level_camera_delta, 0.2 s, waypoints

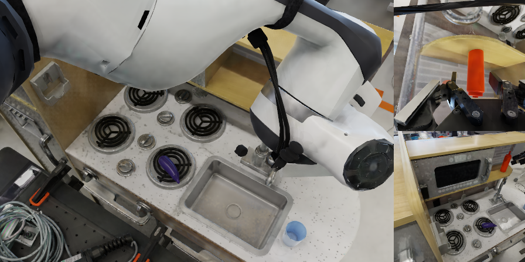R 193 586 458, -2 63 77, -100 0 -3, 60. Camera 897, 0 84 54, 100 0 0

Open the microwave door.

R471479452501499500493
